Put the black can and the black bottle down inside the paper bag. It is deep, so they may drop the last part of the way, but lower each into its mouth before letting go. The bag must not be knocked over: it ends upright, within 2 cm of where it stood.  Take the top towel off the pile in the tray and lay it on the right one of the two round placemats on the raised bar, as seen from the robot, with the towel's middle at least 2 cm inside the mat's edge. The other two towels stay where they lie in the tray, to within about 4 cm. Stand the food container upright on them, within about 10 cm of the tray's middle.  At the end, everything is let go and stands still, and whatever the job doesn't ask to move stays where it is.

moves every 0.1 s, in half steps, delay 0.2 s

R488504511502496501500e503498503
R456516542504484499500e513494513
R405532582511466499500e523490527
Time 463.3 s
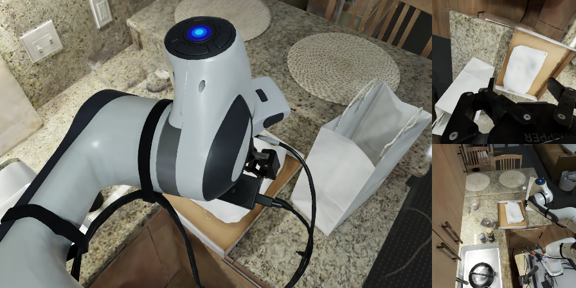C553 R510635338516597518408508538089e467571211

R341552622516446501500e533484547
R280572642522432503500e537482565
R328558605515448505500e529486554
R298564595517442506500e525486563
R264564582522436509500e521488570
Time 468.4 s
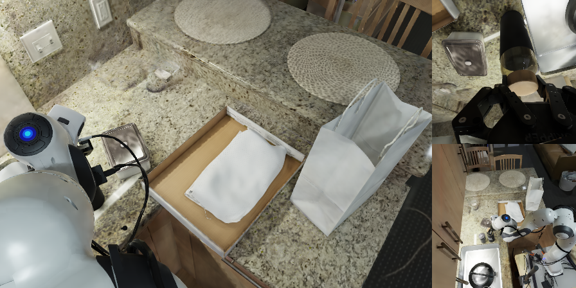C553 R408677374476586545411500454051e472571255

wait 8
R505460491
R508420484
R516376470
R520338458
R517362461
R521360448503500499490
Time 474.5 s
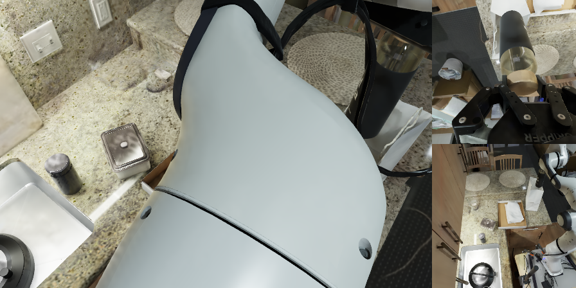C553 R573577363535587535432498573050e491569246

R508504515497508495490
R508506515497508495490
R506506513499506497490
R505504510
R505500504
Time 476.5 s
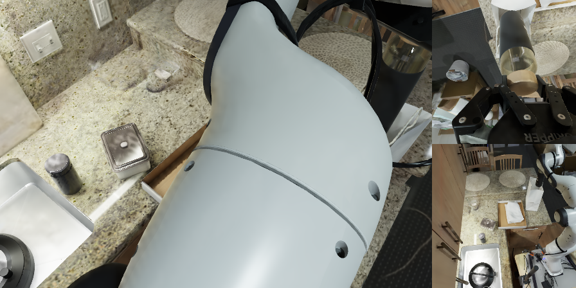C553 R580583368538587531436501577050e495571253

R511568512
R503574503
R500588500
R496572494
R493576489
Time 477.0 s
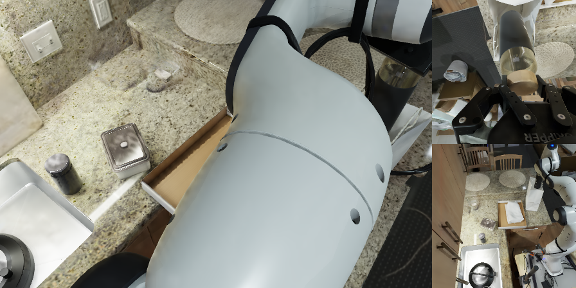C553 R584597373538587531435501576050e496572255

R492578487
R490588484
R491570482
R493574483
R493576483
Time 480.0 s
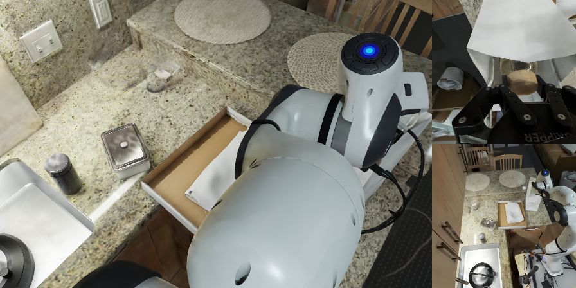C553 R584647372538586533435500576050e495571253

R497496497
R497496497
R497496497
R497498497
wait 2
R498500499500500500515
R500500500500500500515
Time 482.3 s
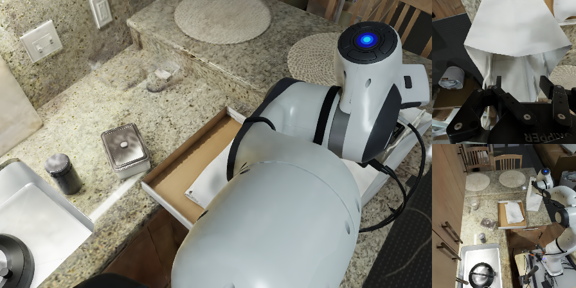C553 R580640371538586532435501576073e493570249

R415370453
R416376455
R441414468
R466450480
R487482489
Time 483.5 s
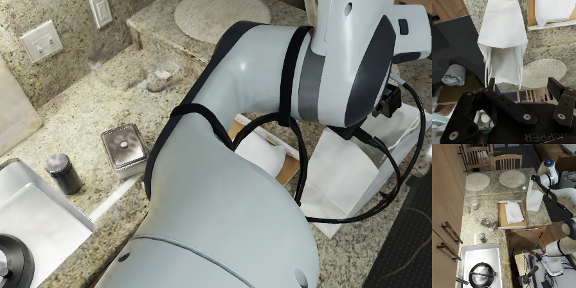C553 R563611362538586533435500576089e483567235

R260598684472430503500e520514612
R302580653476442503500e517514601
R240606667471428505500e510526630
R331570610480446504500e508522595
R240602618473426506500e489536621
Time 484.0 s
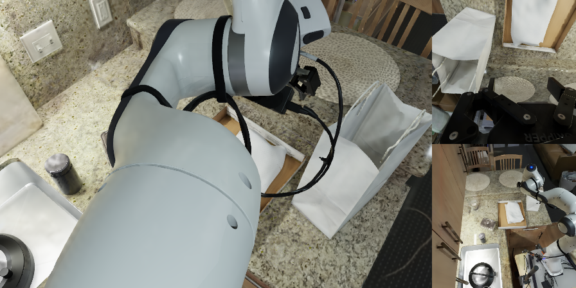C553 R531625383528591532417507555089e484568245

R308570582479444506500e489530591
R195612582470422507500e460548620
R270582559479442508500e465538592
R177620540472422510500e438558612
R273586524479442508500e454546582
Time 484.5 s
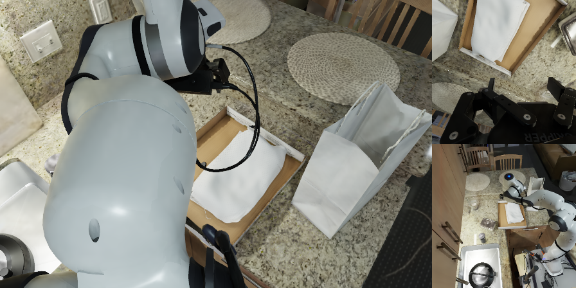C553 R480646400515596524401512512089e480574264

R196616494472426508500e427564594
R286580492479446508500e446550568
R225604459474434508500e423566573
R310570471480452508500e444550553
R275586442478444510500e428560552
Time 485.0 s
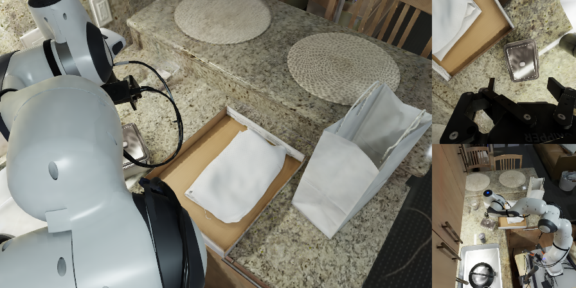C553 R435665399507599514403510476089e470582277

R281586429476444509500e426562545
R314572432480452510500e436556536
R377544459485470508500e456540525
R443516487491484508500
R483494507495492509500
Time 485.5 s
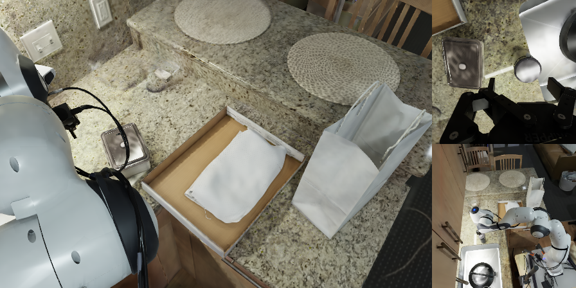C553 R396682386503600503416504447089e458591284

R497486509495494509500
R496486505496494507500
R492490499496496507500
R492494499496496505500
R494500500
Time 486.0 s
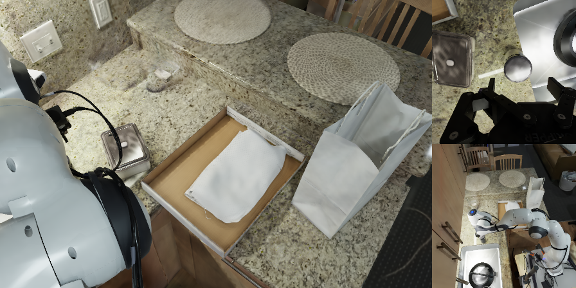C553 R392683385502600501418502443089e456593285

R497502501
hold
hold
hold
hold
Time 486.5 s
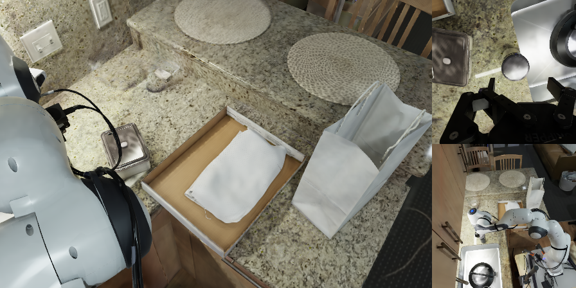C553 R391682385500600500419500442089e456594286

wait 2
R501528498
R503560499502498501500
R503582499
R503590499
R502570501
R502556501
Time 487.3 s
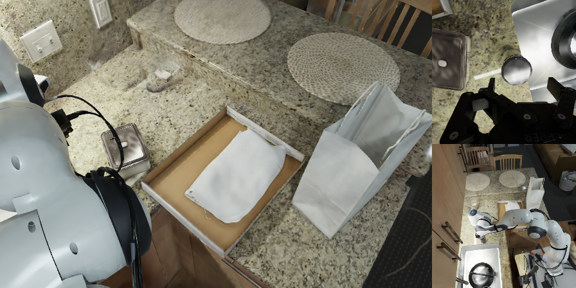C553 R391689385500600499419499441089e455595287

R502542501
R502536501
R502530501
R502528501
R501526503
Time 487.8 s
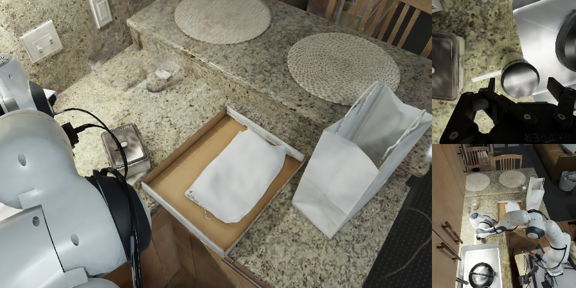C553 R391699385499600498419498442089e455598289

R503524503
R503524503
R503524503
R501522503
R502516501504498499500
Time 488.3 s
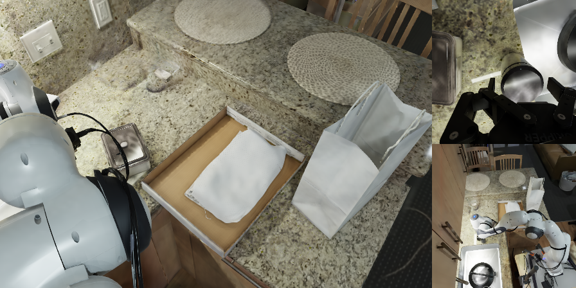C553 R391703385499600498419498442089e454599290

R502510501504498499500
R501506503506498500500
R501504503506498500500
R501504503507498498500
R504504499
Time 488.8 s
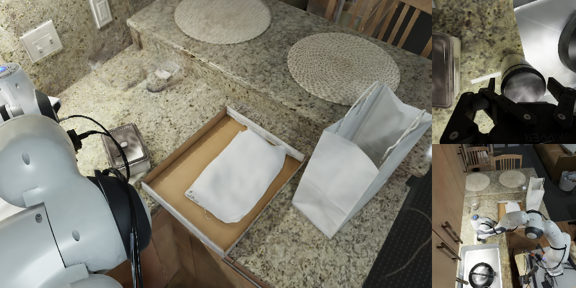C553 R391705385499600498419498442089e454600291

R504502499503498497460
R505498497503498499460
R504494499503500499460
R503494497501500498460
R503492497501500498460
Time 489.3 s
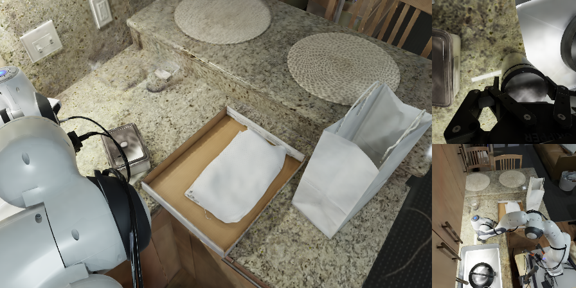C553 R391706385499600500420499440068e454600291

R503494497500500500460
R503494499500502500460
R503494499
R500494500
R499494502
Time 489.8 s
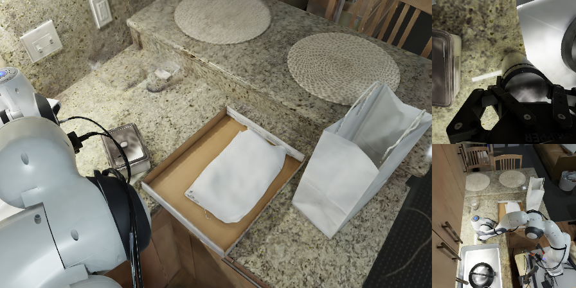C553 R392706385500600500420500440068e454599290

R499494502
hold
hold
hold
hold
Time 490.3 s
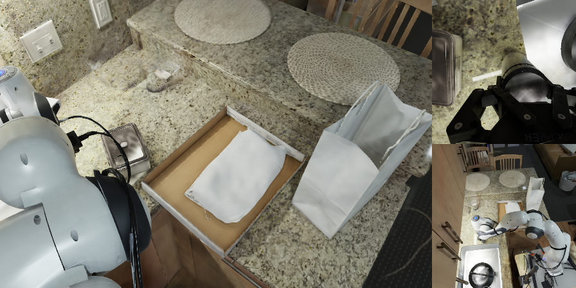C553 R392705385499600501420500441068e454599290

R508464494
R517428487
R534390480
R547364471
R563358464
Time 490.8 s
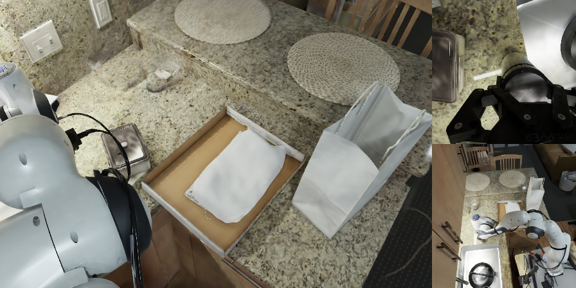C553 R393701386500600502419501441068e455597288

R570362460495496503490
R577372458492494504490
R579382459492494504490
R578386461494494504490
R578386463494494504490
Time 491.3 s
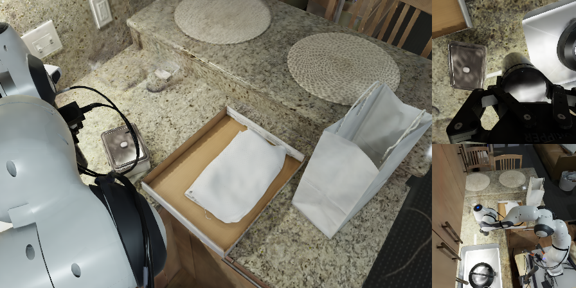C553 R405675383501600503418503443068e462585278

R576386462494494504490
R575384464494494504490
R575384466496492505490
R575382470496492507490
R547418478496492507490
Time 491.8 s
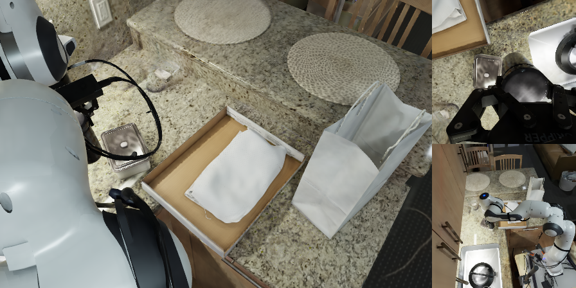C553 R424650378502600502418503443068e469576267

R521454486496494507490
R497484495496492507490
R485502499496492507490
R485506501496492505490
R484504503496492505490
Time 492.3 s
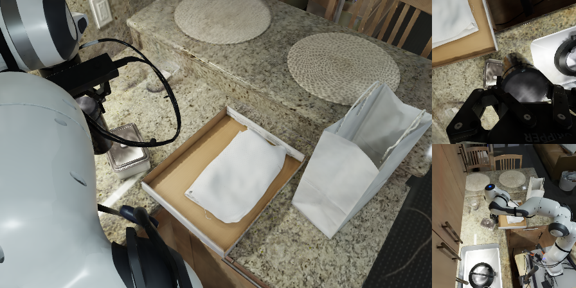C553 R432640374502600502418503443068e473573261

R486502504496494505490
R489500507
R493498508
R496496507
R498496506
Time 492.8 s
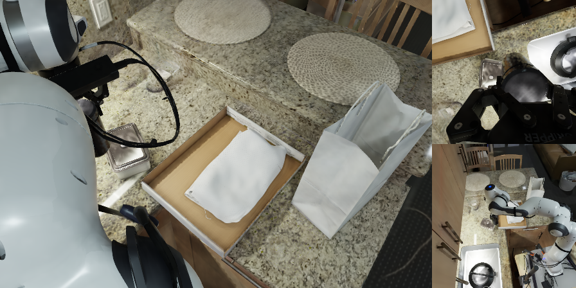C553 R430641374500600501420500441068e472573261

R499498504
hold
hold
hold
hold
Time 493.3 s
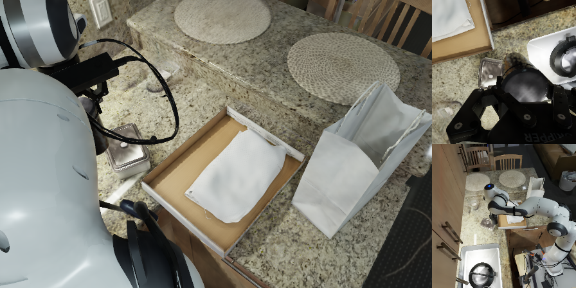C553 R430640375499600500420499440068e472574262

hold
R513496504e503498497
R549490518503500499490e509498499
R602478536504498499490e522498499
R666464553507498498490e532496498
R728450561509496497490e543496497
R779438555512494496490e551494492
R709452531510496495490e537494489
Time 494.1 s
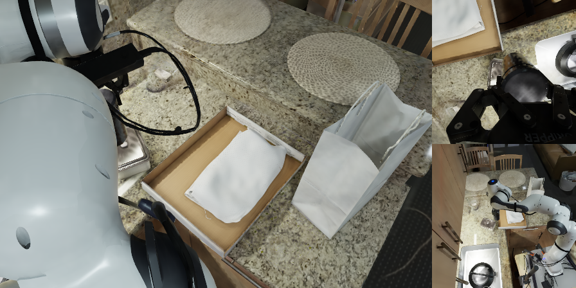C553 R444637381499600502420500440068e475574263

R727444514511494493490e539492484
R749438492509494490490e541492478
R798424470511492487490e549492474
R732440467508494490490e535492476
R743438446506494487490e534492473
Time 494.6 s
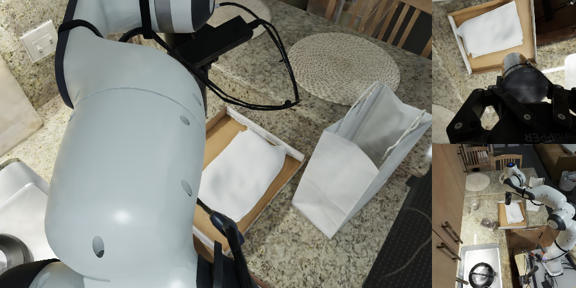C553 R493628388501600508421506438068e484573263

R739438428505494485490e533492471
R752432407506492483490e534492467
R688448421504494487490e522492472
R674450412503496486490e518492470
R647454414501496485490e513494473
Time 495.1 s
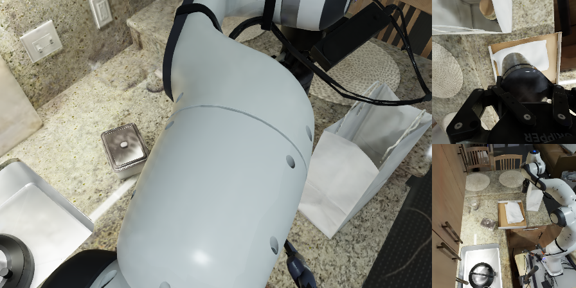C553 R543616377507599513424514437068e493573259

R628458418500494487490e511494474
R599466432500496487490e505494478
R557478456499498491490e499494483
R520488479500498494490
R501492492
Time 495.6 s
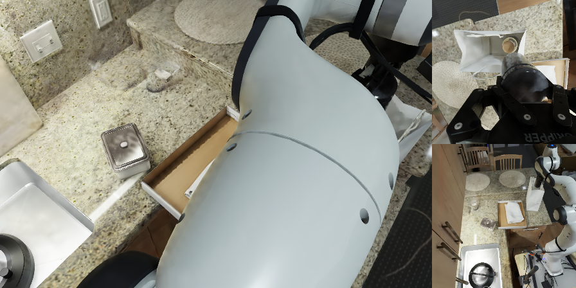C553 R572609361513598514426519436068e497572256

R497494495
R497494495
R500494494
R500494494
R503498492
R504500493
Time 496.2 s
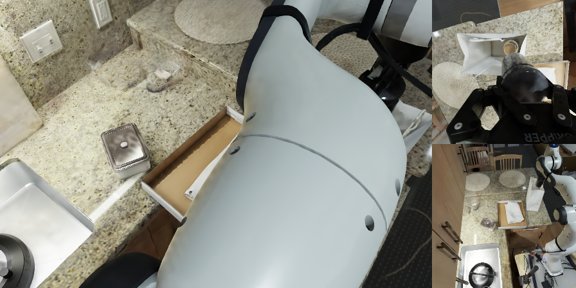C553 R571608361513598515426519435068e497572255

R504504493
R505504497
R504504501
R503502503
R501500503
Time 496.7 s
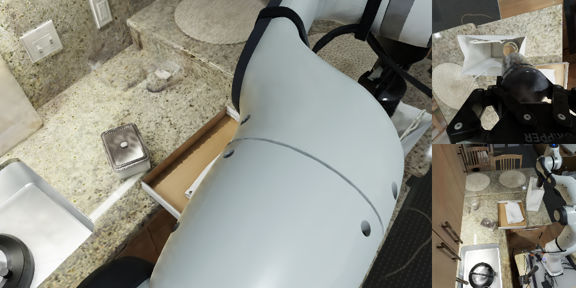C553 R571608360514598514427520435068e497572254

hold
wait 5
R523508520
R544516540497500501490
R557520551
R573528566
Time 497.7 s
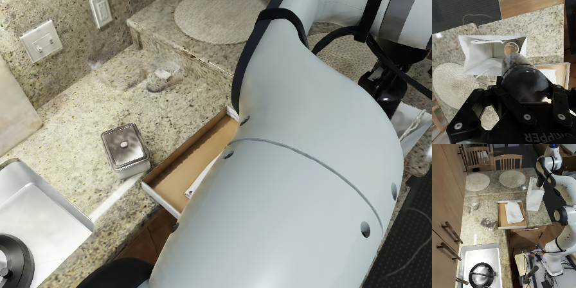C553 R572608360515598515427521435068e497572255

R581532573497500503490
R584534576496500505490
R565524559496500505490
R556536552496500507490
R551550549495500509490
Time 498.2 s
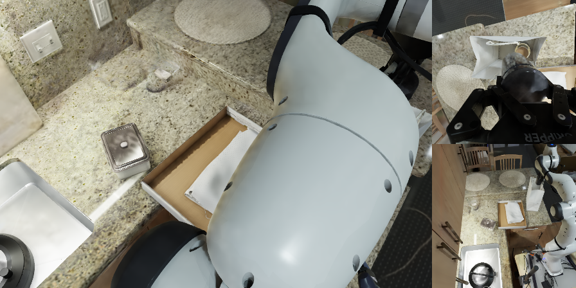C553 R583613369515598514427520435068e505578265

R551562549494500511490
R547578543494500513490
R540590539494500513490
R533596534494500513490
R520568523496500511490
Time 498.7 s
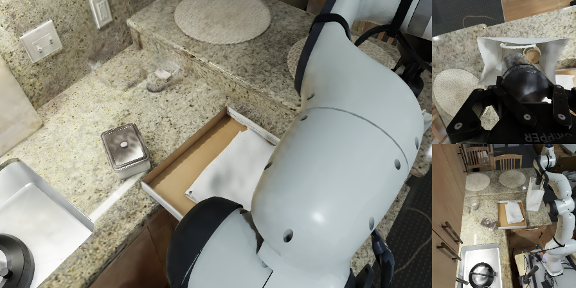C553 R591624377513599510426516435068e514589277

R513566519496500513490
R510562516497500514490
R506562513497500514490
R505562510497500514490
R503548509497500514490
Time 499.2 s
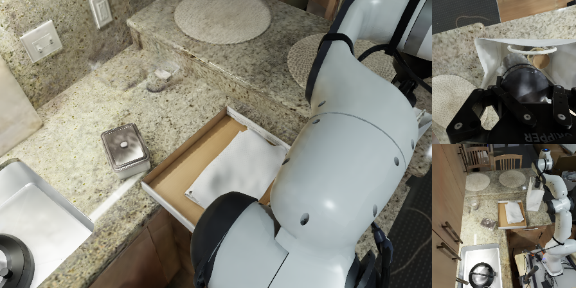C553 R595638380510599505425511434068e519597283

R501540511500500513490
R499534510500500513490e524540516
R496530507500500513490
R494528504500500513490
R494526504500500513490
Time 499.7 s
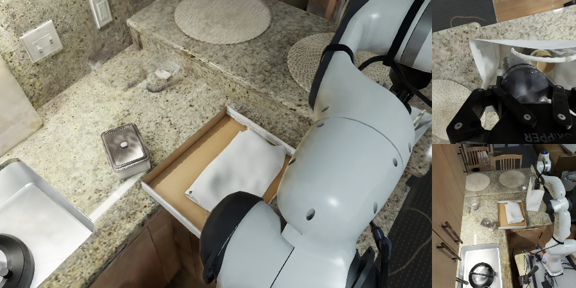C553 R597646381508600502425507434068e521602285

R494526504500500513490
R494526504502500513490
R494524504502500513490
R493518502502500513490
R492512504503500511490
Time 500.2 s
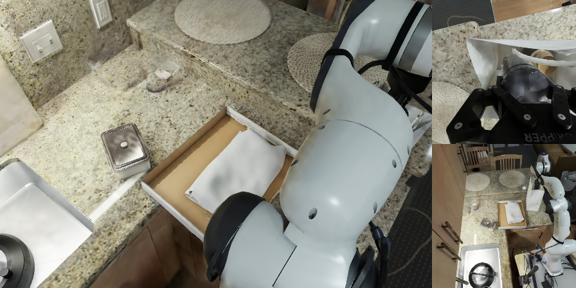C553 R597650381506600501425505434068e522604286

R491508503503500511490
R491506503503500511490
R491506503503500511490
R494506504503500509490
R499502504503500505490
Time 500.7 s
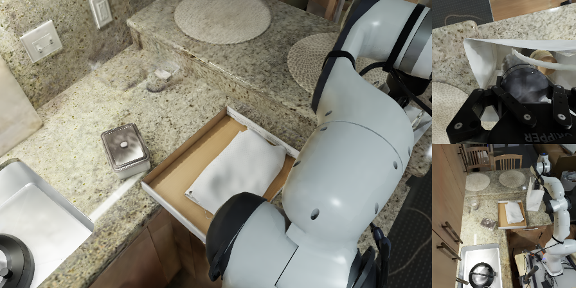C553 R597651381504600501425504434068e523605287

R501498504
R499496504
R497494503
R497496501
hold
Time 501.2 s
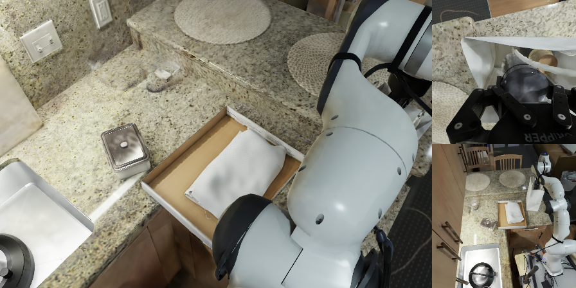C553 R597652382501600502425502434068e525608287

hold
hold
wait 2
R499502497500500500514
R499502497500500500514
R499502497500500500514
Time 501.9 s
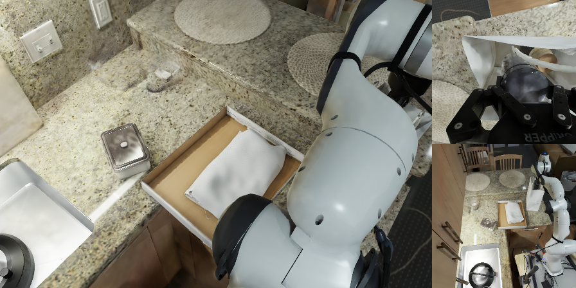C553 R596651382501600502425502434068e525608288

R499502497500500500508
hold
hold
hold
hold
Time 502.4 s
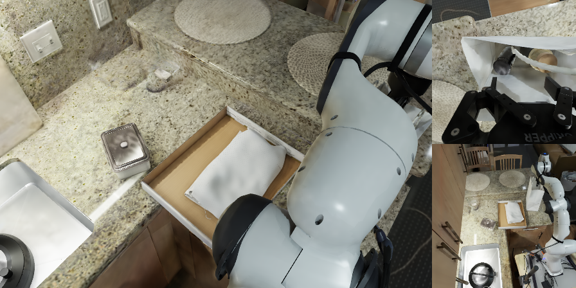C553 R596652382501600502425502434082e525608287

hold
hold
hold
R497460497504500495500
R492418493507500492500
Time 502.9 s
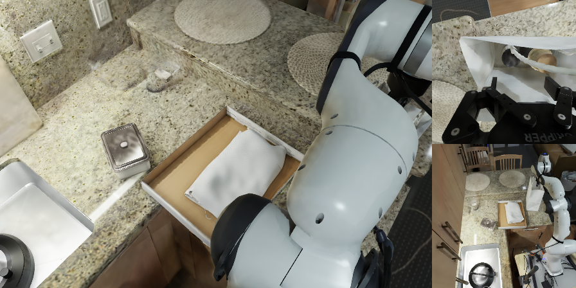C553 R596652382501600502425502434082e524606287

R471380480508504490462
R452360467508508488462
R425364452506516489465
R408376442503522491475
R396390434501524492485
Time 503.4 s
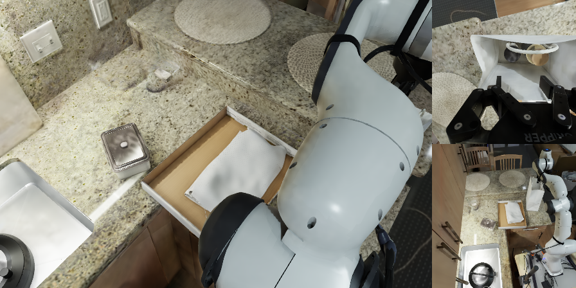C553 R592632380507599509424510435059e518596280

R395398429501526492494
R397402428499526489500
R402404427500528487500
R434436444499522489500
R464468463496514492500
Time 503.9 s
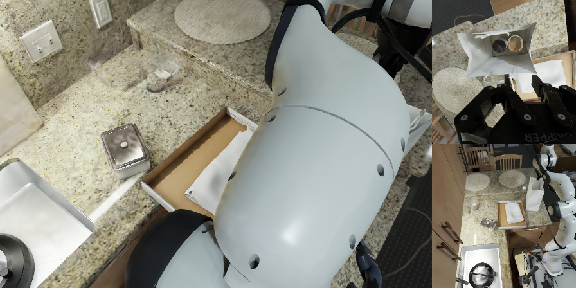C553 R574612371510599511418514445044e505580268

R492496479494510494500
R509510492493508496500
R513510500494506494500
R514504503496506494500
R510498508497504495500
